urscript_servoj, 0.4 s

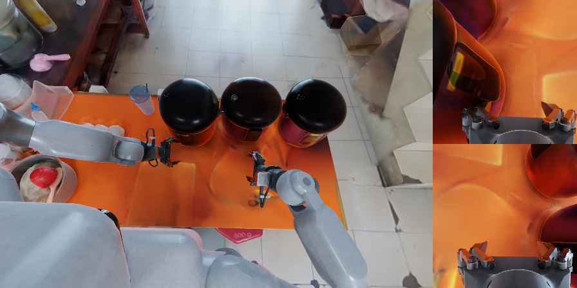R joints 36 -24 -77 133 7 -14 -55, 336 -319 142, 42 27 -87, 90 -1 43, 88. L joints 133 63 -69 -116 -67 19 -11, 417 -14 64, 33 -49 -81, -93 0 -37, 88. Camera 107 -175 931, 38 -1 -92, 3 -100 2
servoj([0.6338, -0.4210, -1.3479, 2.3216, 0.1182, -0.2474, -0.9574]) # right
rq_move(3) # right
servoj([2.3156, 1.1008, -1.1972, -2.0226, -1.1777, 0.3276, -0.1997]) # left
rq_move(4) # left

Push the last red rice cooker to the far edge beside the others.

rq_move(0) # right
servoj([2.3097, 1.1060, -1.2116, -1.9709, -1.1771, 0.3208, -0.1977]) # left
rq_move(0) # left
